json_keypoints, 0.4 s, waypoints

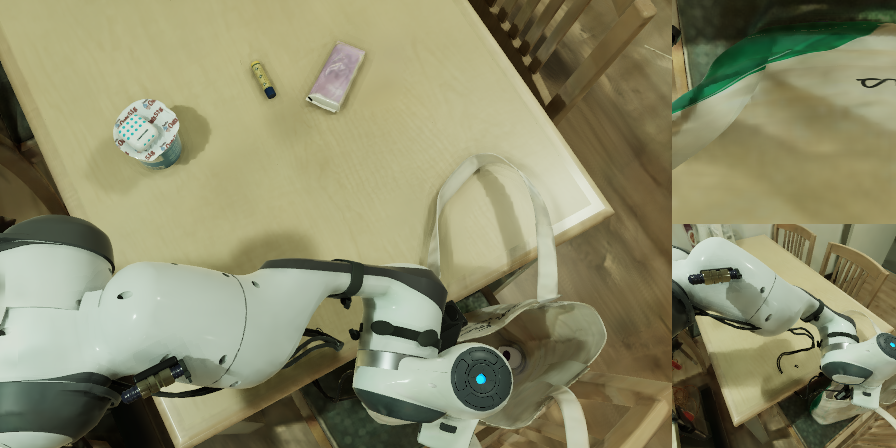R 658 -362 -76, 2 4 -100, 100 3 2, 31. Camera 486 -347 1032, 14 25 -96, 88 -47 0
{"arm": {"points": [656.0, -366.6, 43.7, 632.4, -362.8, -76.7, 683.6, -361.0, -75.7]}}

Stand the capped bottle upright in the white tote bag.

{"arm": {"points": [655.1, -368.3, 47.3, 646.5, -364.3, -72.7, 666.5, -363.4, -72.5]}}
